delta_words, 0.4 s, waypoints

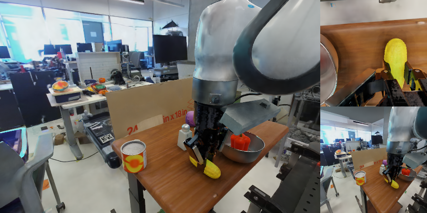R 110 271 319, -1 100 0, -82 -1 -57, 24. Camera 293, 0 34 94, 100 1 0

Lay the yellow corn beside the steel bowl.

R right 1 down 4 tipaway 0 open 25
